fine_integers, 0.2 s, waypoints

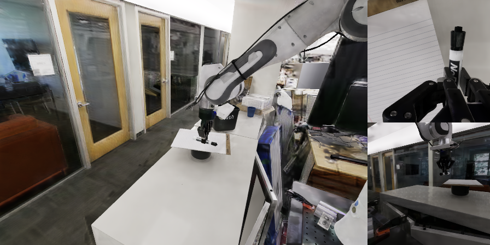R 589 -80 156, 1 1 -100, -7 100 1, 16. Camera 275 600 565, 49 -77 -40, -84 -55 3
58906,-7971,15565,-1157,31334,204,1604

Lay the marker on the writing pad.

61815,-11953,14989,-1368,31454,-32,0
